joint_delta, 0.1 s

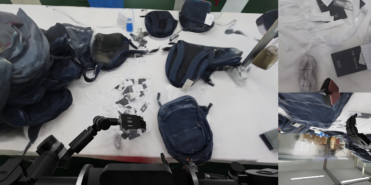R joints 106 -34 -152 -101 -24 -38 -34, 226 -287 176, 41 39 -82, 42 72 55, 112, tips -37 85 166, 51 207 225, 47 234 200, 47 253 168. L joints 42 89 144 55 96 47 63, 413 82 63, -70 -34 -63, -72 34 61, 113, tips -32 -92 164, 47 -211 207, 45 -236 180, 34 -257 152. Camera 28 -8 1390, 49 1 -87, 1 -100 0

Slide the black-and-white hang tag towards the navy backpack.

Rt501500501i499500500m500500500r499500500 L523498498532541486457500t500500500i501500500m500500500r499499501
